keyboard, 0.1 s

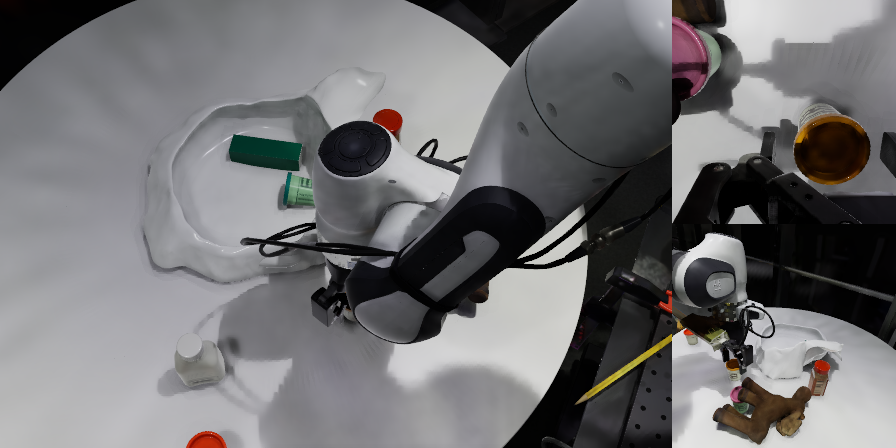R 27 881 392, 3 100 0, -64 2 -76, 75. Camera 929, 0 87 50, 100 0 0

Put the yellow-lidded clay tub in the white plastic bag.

> d1 x42
